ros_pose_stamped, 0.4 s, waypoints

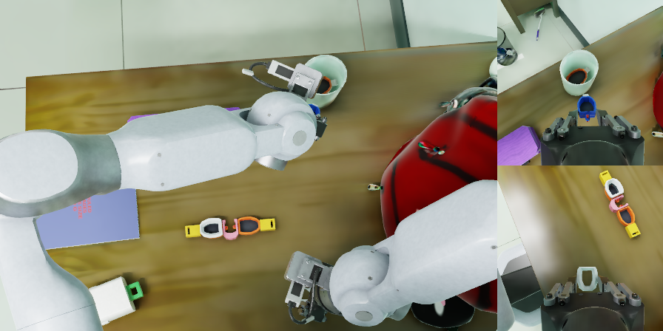R 219 -62 73, 9 19 -98, 91 -41 0, 36. L 534 -102 105, 36 -26 -90, -52 -85 4, 32. Camera 121 43 1229, 28 -2 -96, -9 -100 0
right_pose: {position: {x: 0.2192, y: -0.0615, z: 0.0728}, orientation: {x: -0.834, y: -0.542, z: -0.090, w: 0.058}}
right_gripper: {position: 0.0360}
left_pose: {position: {x: 0.5336, y: -0.1023, z: 0.1047}, orientation: {x: 0.938, y: -0.260, z: 0.214, w: 0.078}}
left_gripper: {position: 0.0322}

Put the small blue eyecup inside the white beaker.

right_pose: {position: {x: 0.2194, y: -0.0615, z: 0.0728}, orientation: {x: -0.834, y: -0.542, z: -0.090, w: 0.058}}
right_gripper: {position: 0.0000}
left_pose: {position: {x: 0.5992, y: -0.1321, z: 0.1171}, orientation: {x: 0.953, y: -0.210, z: 0.213, w: 0.051}}
left_gripper: {position: 0.0000}
